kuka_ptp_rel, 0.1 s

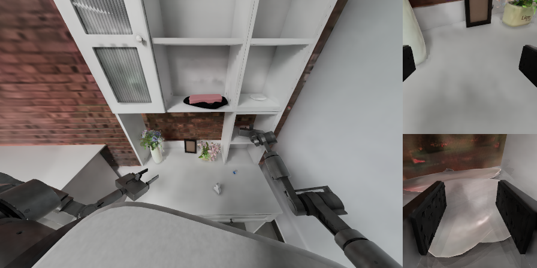R joints 157 -97 -110 -41 -13 42 31, 884 -172 286, 94 -3 -34, -3 -100 0, 42. L joints -75 -18 166 -123 86 63 -125, 398 443 142, 91 -24 -35, -26 -97 0, 94. Torso joints 273. Base. Head 14 37. Camera 54 14 803, 77 20 -60, 25 -97 0

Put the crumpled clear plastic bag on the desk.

R: PTP_REL {A1 -0.85, A2 -0.67, A3 1.60, A4 -0.96, A5 -2.32, A6 0.61, A7 -0.05}
R: GRIP(42.1)
